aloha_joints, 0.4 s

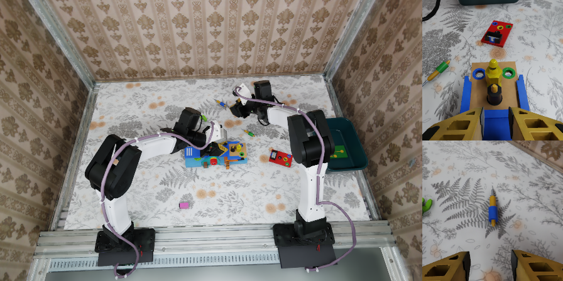R joints 11 124 80 4 -25 -22, 525 -109 74, 58 57 -59, 72 -69 3, 35. L joints -37 109 64 0 45 37, 308 -51 104, 0 -86 -51, -100 0 0, 21. Camera -138 -9 939, 49 1 -87, -3 -100 -2
[-0.653, 1.908, 1.114, 0.003, 0.789, 0.637, 0.23, 0.191, 2.165, 1.391, 0.074, -0.443, -0.382, 0.38]

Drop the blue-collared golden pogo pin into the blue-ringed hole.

[-0.653, 1.908, 1.114, 0.005, 0.789, 0.637, 0.21, 0.212, 2.278, 1.479, 0.093, -0.426, -0.355, 0.38]
